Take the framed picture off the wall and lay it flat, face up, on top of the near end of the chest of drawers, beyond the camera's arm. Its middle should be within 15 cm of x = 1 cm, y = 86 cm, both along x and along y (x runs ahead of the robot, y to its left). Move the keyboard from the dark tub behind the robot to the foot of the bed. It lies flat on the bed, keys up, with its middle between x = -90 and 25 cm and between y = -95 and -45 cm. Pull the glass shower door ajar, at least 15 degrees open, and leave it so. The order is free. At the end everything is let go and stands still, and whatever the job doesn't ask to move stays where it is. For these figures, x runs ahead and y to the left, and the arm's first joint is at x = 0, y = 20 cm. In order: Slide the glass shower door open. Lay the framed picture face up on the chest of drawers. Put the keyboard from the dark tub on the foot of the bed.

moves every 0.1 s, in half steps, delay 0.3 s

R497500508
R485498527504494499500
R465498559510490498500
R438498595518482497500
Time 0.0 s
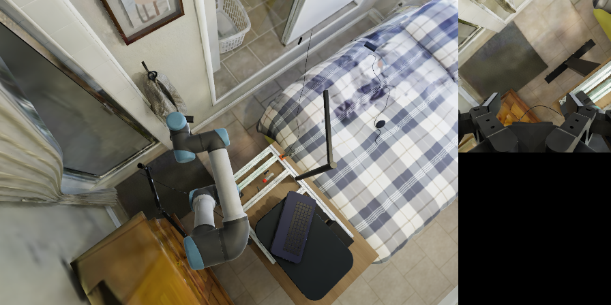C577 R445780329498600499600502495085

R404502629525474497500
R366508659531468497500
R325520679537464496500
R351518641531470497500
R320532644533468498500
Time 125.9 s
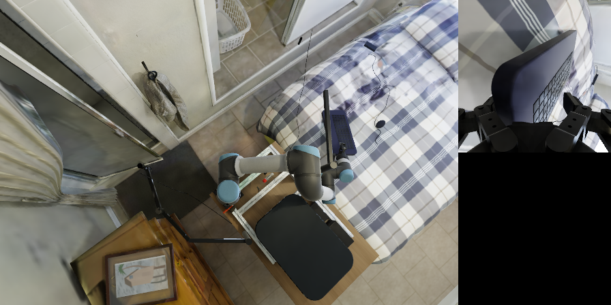C577 R684866342525565572501425567078

R495512504496498501500
R495512504
R495512504496498500500
R495512504
R495512504
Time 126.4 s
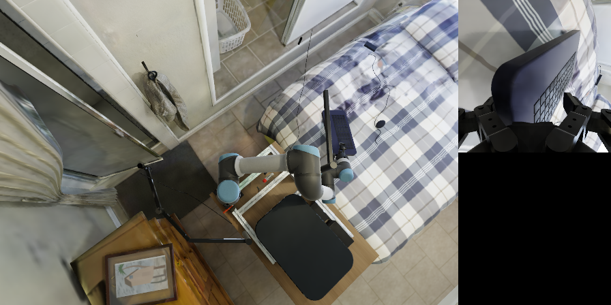C577 R684868342525566571501427568078

R495512504
R495512504496500501500
R495512504
R495512504
R495512504496498501500
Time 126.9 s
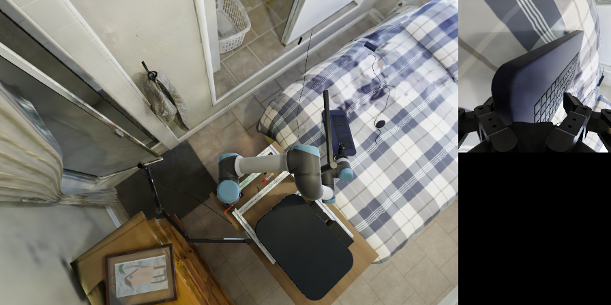C577 R684869341525567570501428569078

R495512504
R497512503
R497512503496498501500
R497512503
R495512504
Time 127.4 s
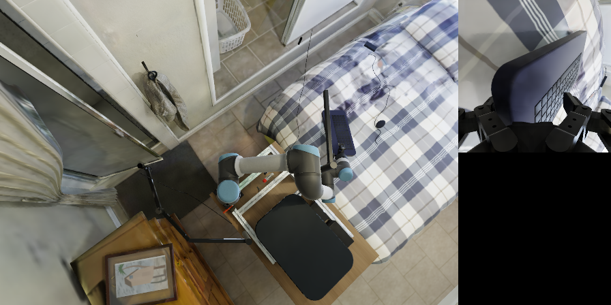C577 R684870341525568569501429570078

R495512504496500501500
R495512504
R495512504
R495512504496500501500
R495512504
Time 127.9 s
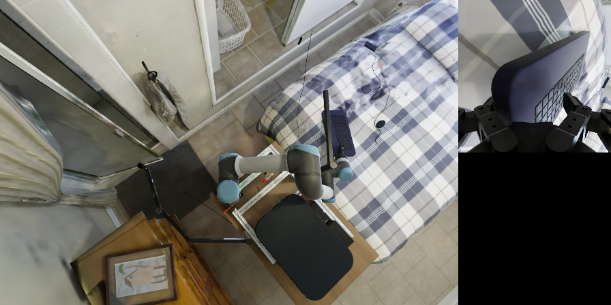C577 R684871341525569568501430571078

R495512504
R495512504496498500500
R495512504
R498512505
R498512505
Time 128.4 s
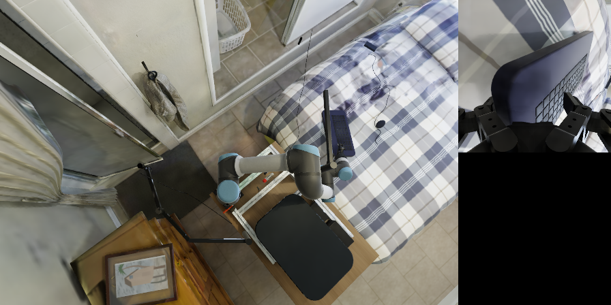C577 R684873341525570567502431572078

R498512505
R497512503496500501500
R495510504
R495510504
R495510504
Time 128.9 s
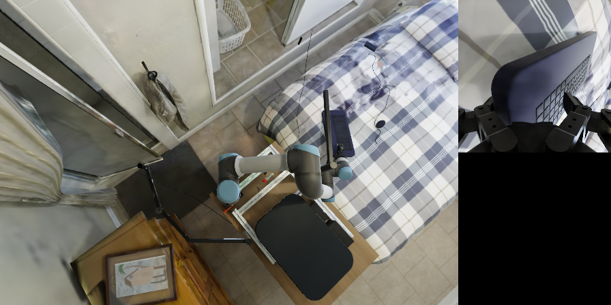C577 R684874341525571566501432573078

R495512504496498501500
R495512504
R497512503
R497512503496498500500
R497510503
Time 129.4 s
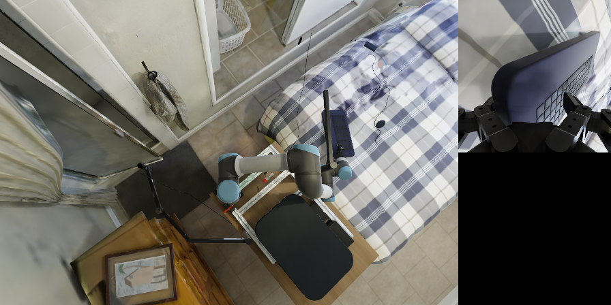C577 R684875340525572564501433574078

R495510504498500501507
R495510504498500501507
R495510504498500501507
R495512504496498501507
R495512504
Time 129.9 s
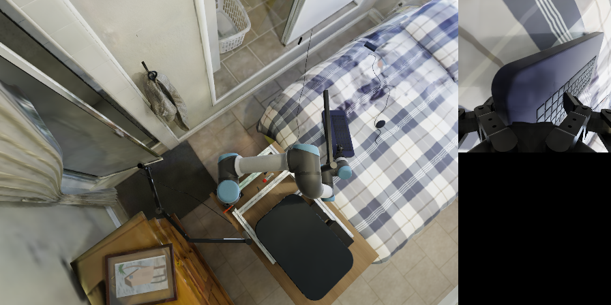C577 R684876340525573563501434575081

R495512504
R495512504
R495512504496500501500
R495512504
R495512504
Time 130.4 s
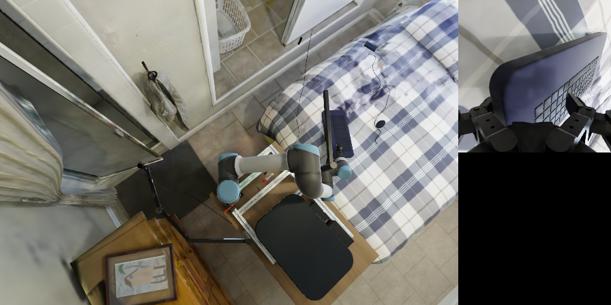C577 R684877340525574563501435576085

R495512504
R497512503496498500500
R497512503
R497512503
R497512503
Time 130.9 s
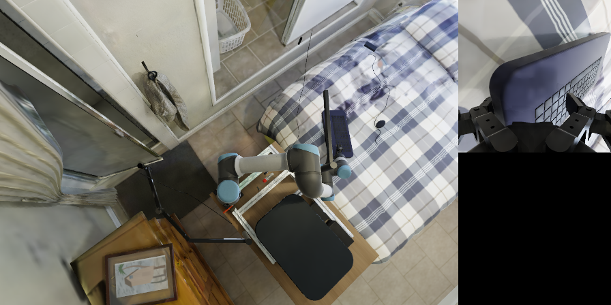C577 R684879340525575561502436577085

R495512504
R495512504496500501500
R495512504
R497512503
R497510503
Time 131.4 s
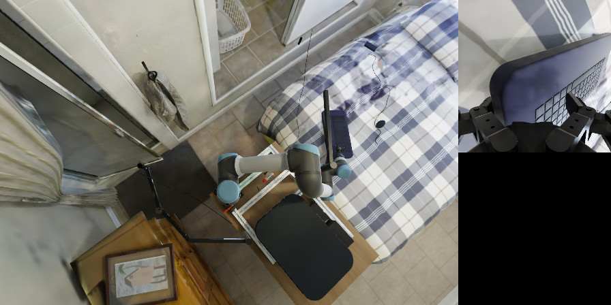C577 R684880340525576560501438578085

R497510503496498501500
R497510503
R497512503
R495512504496498500500
R495512504
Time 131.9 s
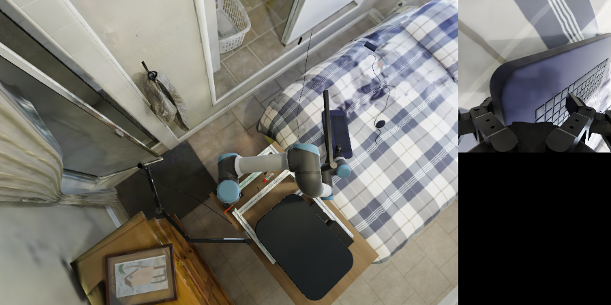C577 R684881340525577559501439579085

R495512504
R495512504
R495512504496500501500
R494512502
R495512504
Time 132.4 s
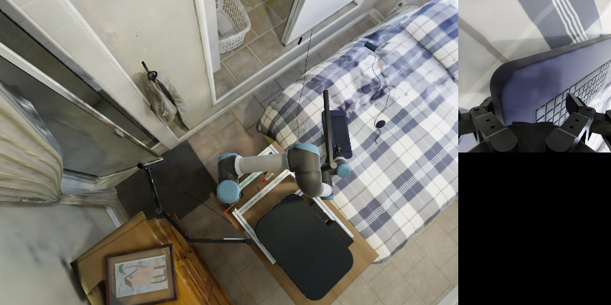C577 R684882339525578558501440580085

R496510501
R496508500
R497506499
R497504497
R496504495
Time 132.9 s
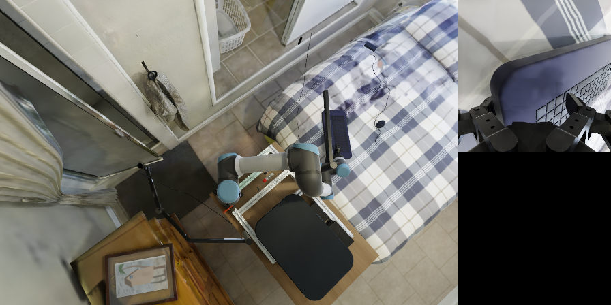C577 R684884339525578557501441581085

R495504493498498501500
R497504493
R495504491
R496504491
R496502491
R496502491
R497500493
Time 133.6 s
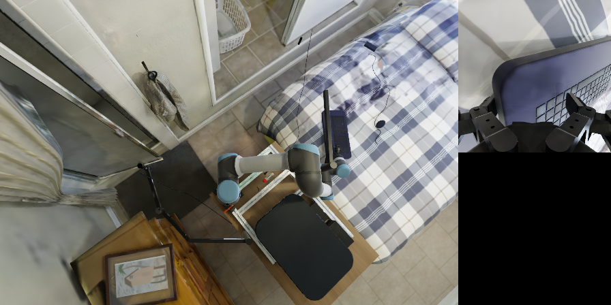C577 R684884338524579557501441581085

R497500493498500501500
R495500493
R497500493
R496498491
R496498491
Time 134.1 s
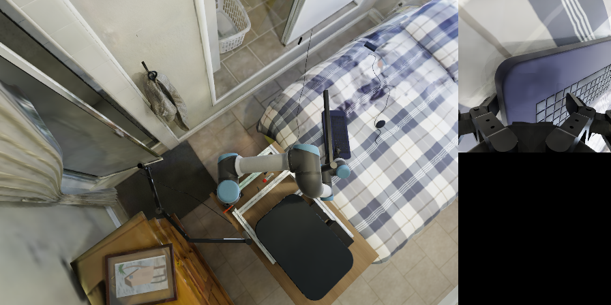C577 R684885337524579556501442581085

R496498489
R498498488
R498498488
R498498488
R498498488498500501500
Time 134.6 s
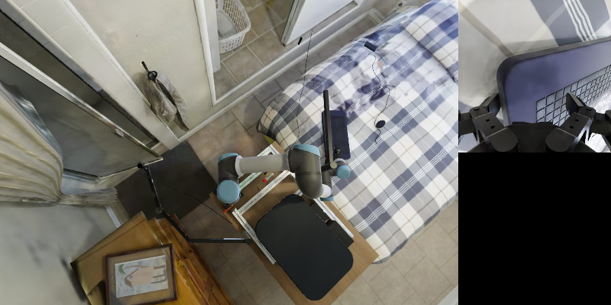C577 R684885336524579556501442581085

R498498488
R498498488
R496498491
R496498491
R496498491
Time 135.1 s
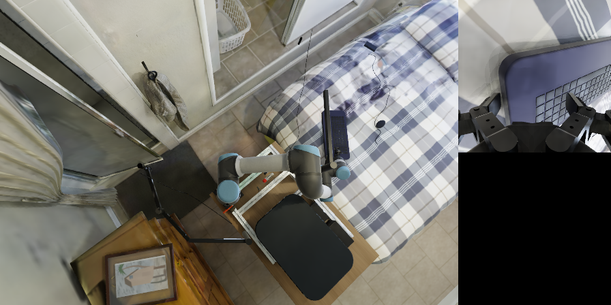C577 R684885334525579556501442582085

R496498491496500501500
R498498488
R498498488
R498498488
R496498491
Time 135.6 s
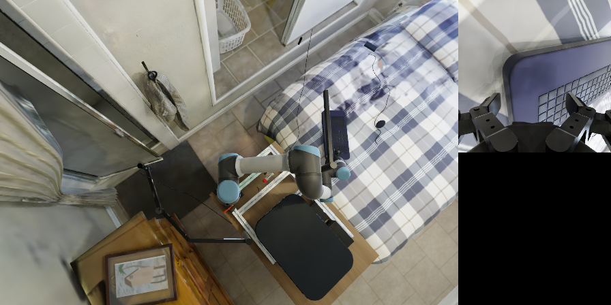C577 R684885333524580555501443582085

R496498491
R496498491
R496498491
R498498490
R498498488
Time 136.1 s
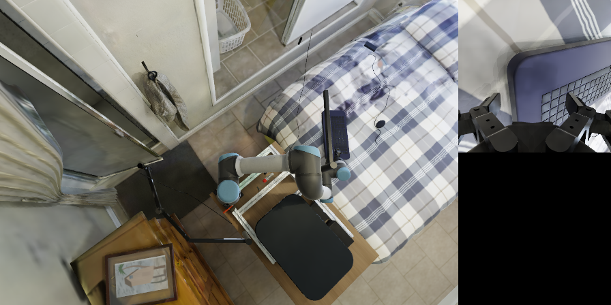C577 R684885332524580555501444583085

R498498488
R496498491
R495498493
R496498495
R497498497
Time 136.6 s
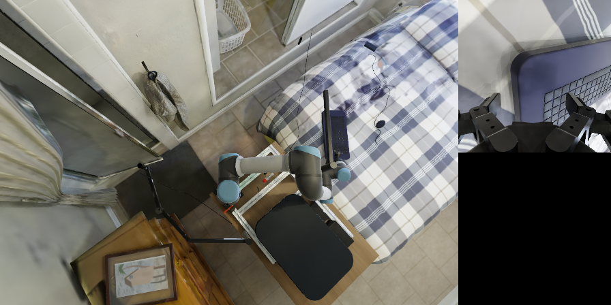C577 R684885331524580555501444583085

hold
hold
hold
hold
hold
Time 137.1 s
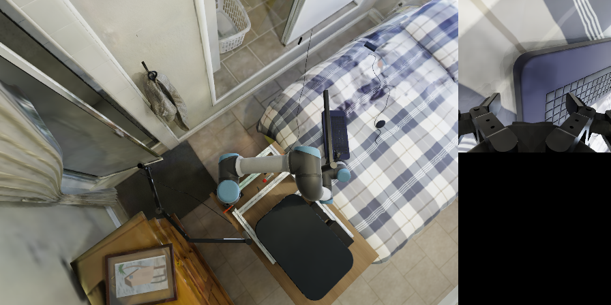C577 R683885330524580554501444583085

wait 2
R500452500
R501406497
R500362496
R500332494
R499364496
R499404496
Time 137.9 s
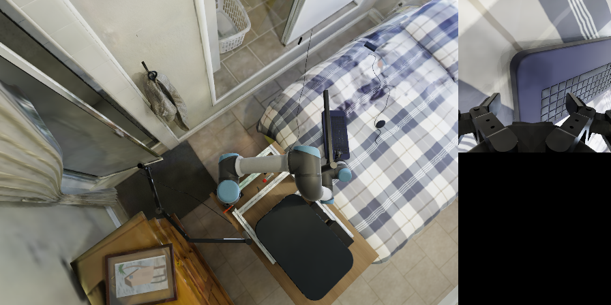C577 R683878330524580554501444583085

R497446499
R497474499
R499488498
R499494498
R500498500
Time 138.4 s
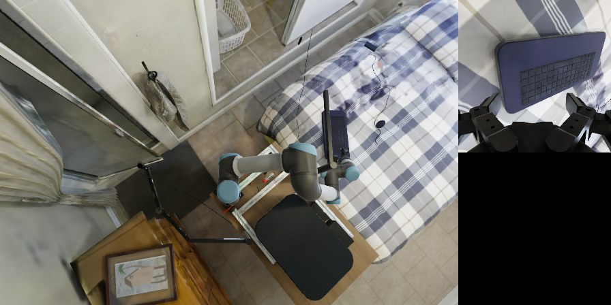C577 R683862329524580554501444583085

hold
hold
hold
hold
hold
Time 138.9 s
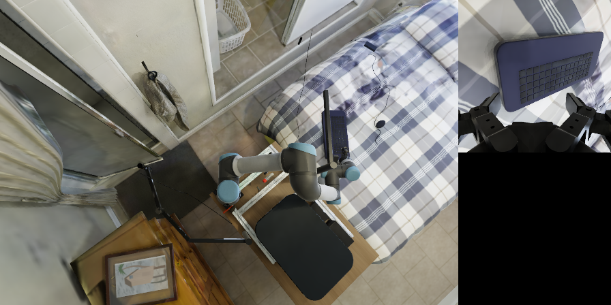C577 R683861329524580554501444583085

hold
hold
hold
hold
hold
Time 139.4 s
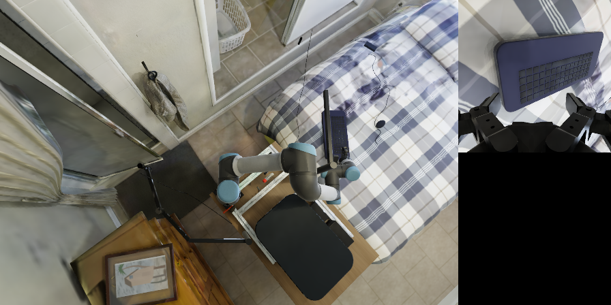C577 R683861329524580554501444583085

hold
hold
hold
hold
hold
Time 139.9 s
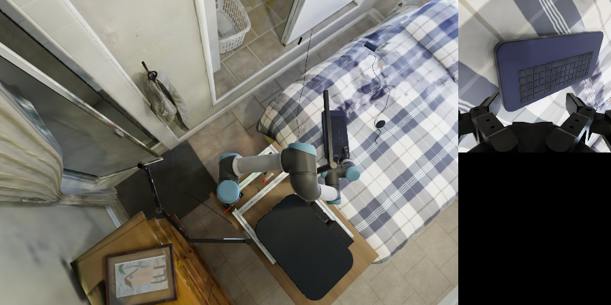C577 R683861329524580554501444583085

done
